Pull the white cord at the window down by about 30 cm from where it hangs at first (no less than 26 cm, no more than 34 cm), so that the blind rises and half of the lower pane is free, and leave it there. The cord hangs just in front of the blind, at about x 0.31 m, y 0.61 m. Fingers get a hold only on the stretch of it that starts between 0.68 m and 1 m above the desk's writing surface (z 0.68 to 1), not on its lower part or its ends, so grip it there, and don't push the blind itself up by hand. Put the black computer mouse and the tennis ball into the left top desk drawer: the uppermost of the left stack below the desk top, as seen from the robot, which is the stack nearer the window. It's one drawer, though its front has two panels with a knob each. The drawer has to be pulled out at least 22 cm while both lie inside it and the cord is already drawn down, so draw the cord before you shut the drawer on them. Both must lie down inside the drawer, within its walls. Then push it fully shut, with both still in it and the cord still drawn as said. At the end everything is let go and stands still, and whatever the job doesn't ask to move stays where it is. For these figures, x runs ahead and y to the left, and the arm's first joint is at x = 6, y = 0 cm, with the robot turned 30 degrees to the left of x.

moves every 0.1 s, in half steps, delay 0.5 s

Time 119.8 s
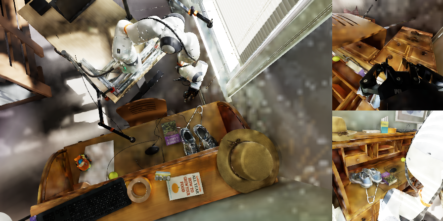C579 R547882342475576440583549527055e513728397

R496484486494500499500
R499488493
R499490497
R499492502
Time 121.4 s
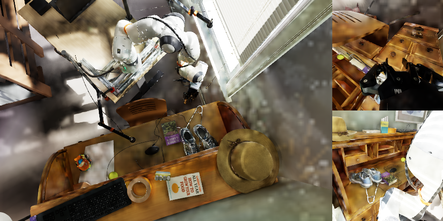C579 R547879338474573436583550523055e513727398

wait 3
R498522483
R493540464
R487560445
R485578432
R488588427
R492592427
R497588435
R501582441
R507562458
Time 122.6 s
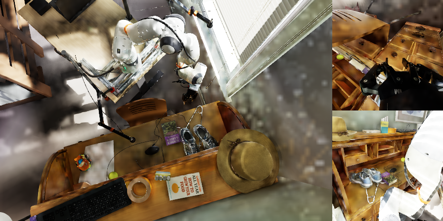C579 R544881335474572436583550523055e513729396

R511544472
R513530484
R511520488
R508516490498498499460
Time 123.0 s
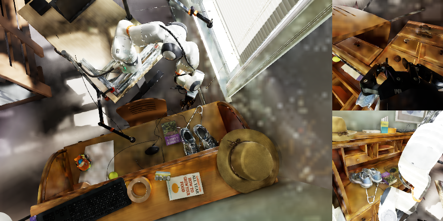C579 R541891326473573437583550523055e516738392

R504512493500500500460
R502508497500500500460
R500504500500500500460
R499500502500500500466
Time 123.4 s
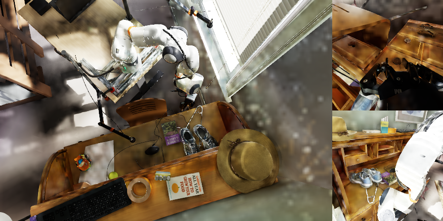C579 R541896322474573437583550523055e517743390

R499500502500500500466
R499500502500500500466
hold
hold
